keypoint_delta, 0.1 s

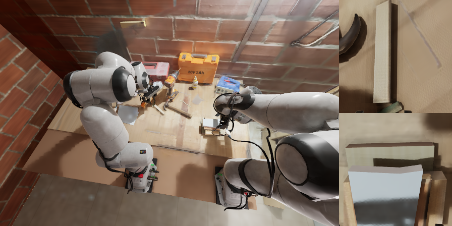R 271 825 404, -26 97 3, -11 0 -99, 87. L -203 862 626, 12 98 -12, -72 0 -70, 41. Camera 929, -6 86 51, 100 7 0

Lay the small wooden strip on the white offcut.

R526469503499501494506501504 L521520484503499503496500497
